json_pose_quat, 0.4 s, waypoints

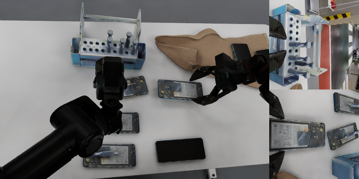R 513 -155 28, 3 59 -80, 100 -7 -1, 74. L 575 146 130, 88 -4 -46, -4 -100 2, 26. Camera 152 207 889, 38 -16 -91, -6 -99 15
{"right": {"position": [0.513, -0.155, 0.028], "rotation": [0.217, -0.696, -0.646, -0.226], "gripper": 0.074}, "left": {"position": [0.575, 0.146, 0.130], "rotation": [0.017, 0.856, -0.011, 0.517], "gripper": 0.026}}

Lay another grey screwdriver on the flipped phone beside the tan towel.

{"right": {"position": [0.517, -0.154, 0.026], "rotation": [0.204, -0.695, -0.654, -0.220], "gripper": 0.055}, "left": {"position": [0.578, 0.146, 0.128], "rotation": [0.004, 0.857, -0.008, 0.515]}}
